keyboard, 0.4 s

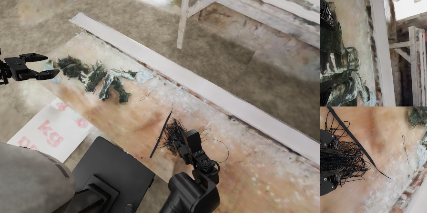R 80 710 124, -26 75 61, 92 0 39, 29. L -492 564 431, 55 57 61, 72 4 -70, 92. Camera 755, -1 93 36, 100 1 0

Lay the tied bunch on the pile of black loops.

R> a7 w1 q1 x29
